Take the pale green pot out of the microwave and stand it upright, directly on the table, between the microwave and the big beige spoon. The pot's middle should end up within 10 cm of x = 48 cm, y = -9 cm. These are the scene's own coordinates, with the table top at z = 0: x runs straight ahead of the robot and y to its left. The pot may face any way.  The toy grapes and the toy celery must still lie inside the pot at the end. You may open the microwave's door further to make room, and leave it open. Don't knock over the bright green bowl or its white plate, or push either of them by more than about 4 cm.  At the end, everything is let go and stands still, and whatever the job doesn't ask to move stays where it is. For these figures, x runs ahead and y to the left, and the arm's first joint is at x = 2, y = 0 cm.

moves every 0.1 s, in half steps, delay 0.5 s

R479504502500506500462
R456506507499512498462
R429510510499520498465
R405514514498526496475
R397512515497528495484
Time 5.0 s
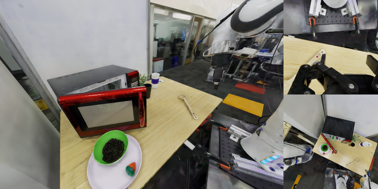C532 R597562351502594467435477428088e666461284

R392512518496530493494
R390512522496530493500
R388512523496530493500
R409510521497524495500
R409510521497524495500
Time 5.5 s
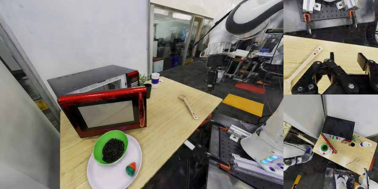C532 R587564352498595468428476435050e662459287

R405510521495524496500
R396510521495528496500
R412508517495522496500
R408510519496522493500
R402512520496524493500
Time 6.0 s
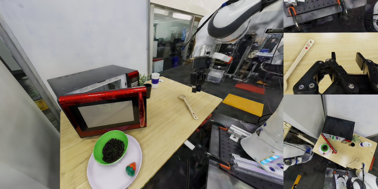C532 R571567354496594467418478447050e650455296

R390512519497528495500
R407510517495522496500
R406512515495522496500
R403514517495526496500
R392514518495528496500
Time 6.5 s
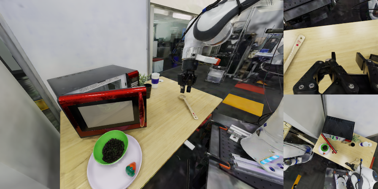C532 R557569357494594467411479459050e640454304

R408512514496524497500
R404512514496524497500
R400514516496526497500
R389514517495528498500
R405512514495524498500
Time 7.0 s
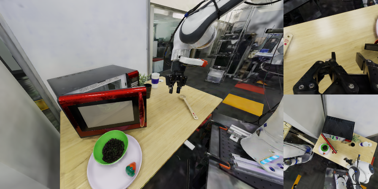C532 R542571359491594466406481472050e629455310

R404514514495524498500
R399516515495526496500
R390516515496528497500
R405512512496524497500
R402514511495524498500
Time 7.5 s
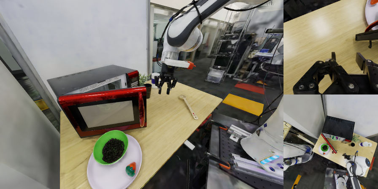C532 R526574361487593466403482486050e618458316

R400516512495526498500
R389518513496528500500
R406516511496524500500
R403518508496524500500
R398520508496526500500
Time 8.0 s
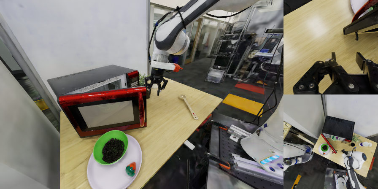C532 R512577363485593467401484500050e608462320

R389520508496528500500
R406518506496522500500
R403522504496524500500
R401524505496524502500
R401522505498526501500
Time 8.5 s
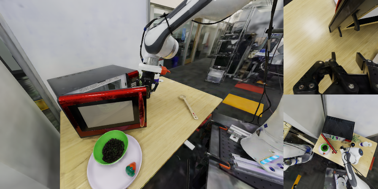C532 R497581364481593468402484514050e599467324

R420516503498520501500
R427516502498518501500
R436512502498516501500
R438510503499516503500
R445510502499514503500
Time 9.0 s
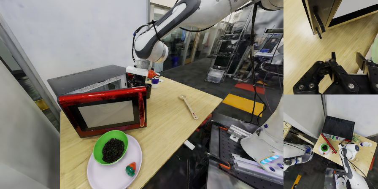C532 R483585365477593471405485526050e591473326

R451508501499514503500
R457506500496512502500
R460504501496512502500
R462504500499510503500
R462504500499510503500
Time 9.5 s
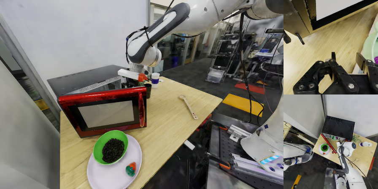C532 R475588365475593473407484533050e586477327

R463504499499510503500
R468502499498508501500
R473500501498506501500
R479498502498506501500
R483498502
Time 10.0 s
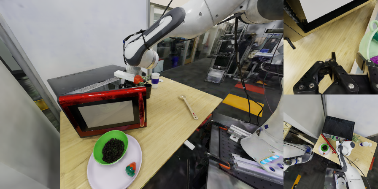C532 R471590365473593474408484537050e584480327

R485496501
R485496501
R487496500
R491498500
R496500500
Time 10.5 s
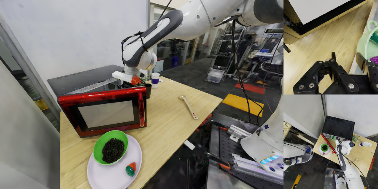C532 R469590364473593474409484538050e582481327

hold
hold
hold
hold
hold
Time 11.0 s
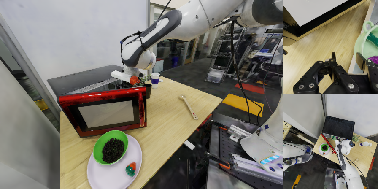C532 R467590364472592475410483540050e582482327

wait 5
R486504498501504502500
R471508497501510502500
R454516502504510503500
R438524507505510504500
R446526513505506504500
R449532515505504504500
R455534517505504504500
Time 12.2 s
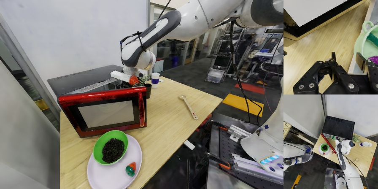C532 R467590364472592474410484541050e581483327

R461528516505504504500
R464526512505504504491
R467524511505502504491
R471522509505502504493
R474520507505502504500
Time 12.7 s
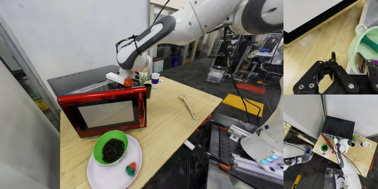C532 R460593364470592475412483544050e577487327

R474520507505502504490
R476520506505502504490
R476522506505502504493
R479518507503504505500
R481514508503504505500
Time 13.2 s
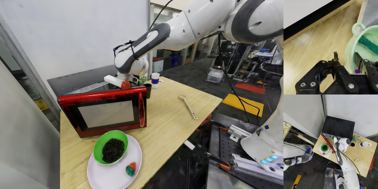C532 R456596364470592476412482544041e574492328

R484510508503504505500
R486506507
R487504505
R488504504
R490504503
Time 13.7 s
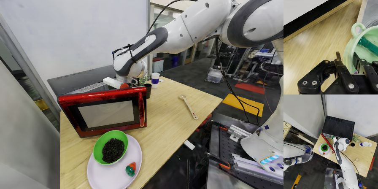C532 R454599364469592477412481544031e573494328

R494504501
R496502500
hold
hold
hold
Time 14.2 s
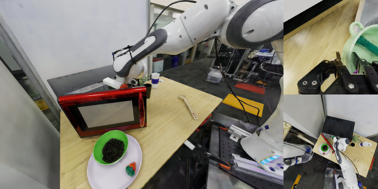C532 R453600365467592478413480544031e572494328

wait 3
R503500501499498498469
R503500501499498498469
R503500501499498498472
R503500501499498498482
R503500501499498498491
